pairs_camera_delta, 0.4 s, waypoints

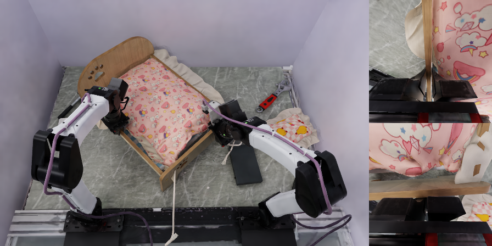R 127 60 984, -37 6 93, 75 -58 33, 0. L -251 29 975, -23 30 93, 71 -60 37, 12. Camera 969, 3 -52 -86

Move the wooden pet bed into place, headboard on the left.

R: position x=+12 y=-64 z=+27 rotation rx=+1.7 ry=-6.3 rz=-2.4 | L: position x=+45 y=+35 z=-27 rotation rx=-6.5 ry=-3.1 rz=-15.1 grip=-12
